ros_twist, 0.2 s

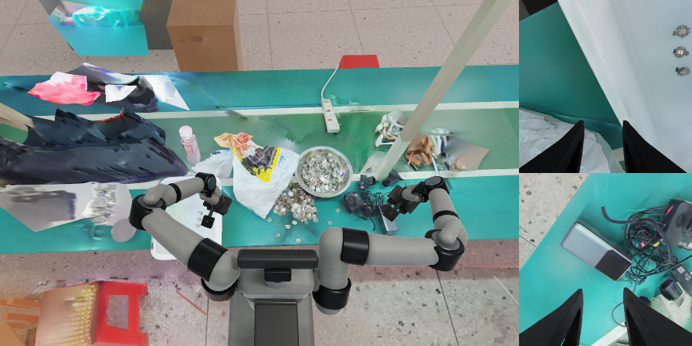R 304 -491 202, 0 0 -100, 72 70 -1, 33. L 320 213 145, 0 -1 -100, 36 93 -1, 31. Camera -159 29 1352, 48 2 -88, 0 -100 -2

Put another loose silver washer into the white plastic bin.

right_twist: {linear: {x: 0.000, y: 0.000, z: 0.000}, angular: {x: 0.00, y: 0.00, z: 0.00}}
right_gripper: {position: 0.034}
left_twist: {linear: {x: -0.081, y: -0.269, z: 0.019}, angular: {x: 0.00, y: 0.02, z: 0.36}}
left_gripper: {position: 0.033}
